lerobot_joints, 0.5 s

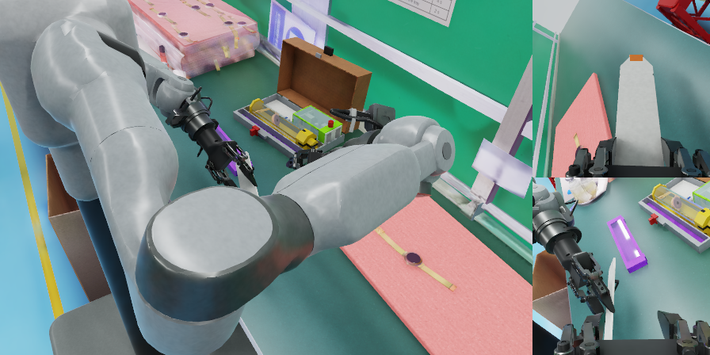R joints 80 -5 -122 105 53 -27 -74, 329 -236 247, -4 78 -62, 90 -25 -36, 56. L joints 38 -43 43 -119 31 1 18, 268 -118 119, 18 -89 -42, -57 26 -78, 48. Camera -64 -776 793, 38 65 -66, 87 -50 0
{"right_j1.pos": 79.5, "right_j2.pos": -5.3, "right_j3.pos": -121.5, "right_j4.pos": 105.0, "right_j5.pos": 53.3, "right_j6.pos": -27.1, "right_j7.pos": -73.5, "right_grip.pos": 62, "left_j1.pos": 38.2, "left_j2.pos": -43.0, "left_j3.pos": 42.7, "left_j4.pos": -118.9, "left_j5.pos": 30.7, "left_j6.pos": 1.5, "left_j7.pos": 18.4, "left_grip.pos": 53}

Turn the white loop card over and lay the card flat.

{"right_j1.pos": 76.5, "right_j2.pos": 13.2, "right_j3.pos": -122.5, "right_j4.pos": 98.8, "right_j5.pos": 68.5, "right_j6.pos": -27.1, "right_j7.pos": -78.9, "right_grip.pos": 77, "left_j1.pos": 42.7, "left_j2.pos": -38.6, "left_j3.pos": 44.0, "left_j4.pos": -117.5, "left_j5.pos": 60.5, "left_j6.pos": -1.4, "left_j7.pos": -7.7, "left_grip.pos": 36}
